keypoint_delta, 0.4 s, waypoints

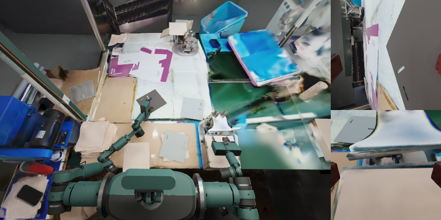R 386 984 301, 0 61 79, 100 2 -2, 86. L -97 1109 637, 33 38 86, -3 92 -39, 86. Camera 1186, 2 89 46, 100 -2 0

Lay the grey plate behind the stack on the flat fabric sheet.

R500500500 L499495523508505490510517495
